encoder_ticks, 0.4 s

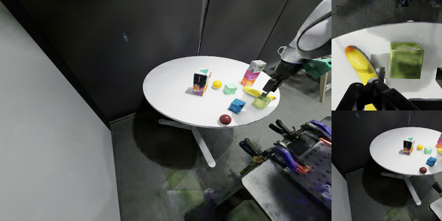R joints -18 8 0 -152 0 161 -21, 401 -135 86, 1 0 -100, -5 100 0, 76. Camera 222 510 455, 65 -25 -71, -43 -90 -8
1840,2138,2044,316,2052,3876,1814,76

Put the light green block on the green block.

1840,2214,2044,331,2054,3938,1820,76
